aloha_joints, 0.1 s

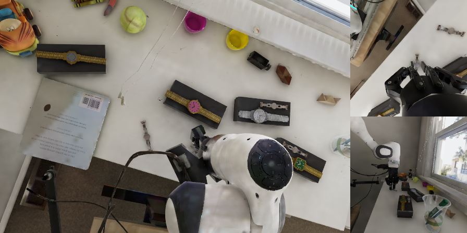R joints 5 -21 5 -152 2 133 63, 392 69 14, 0 0 -100, 80 60 0, 32. Camera 388 282 709, 11 -19 -98, 19 -96 21
[0.089, -0.362, 0.088, -2.656, 0.030, 2.318, 1.091, 0.37]

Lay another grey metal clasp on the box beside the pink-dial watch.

[0.085, -0.360, 0.089, -2.648, 0.030, 2.313, 1.089, 0.36]
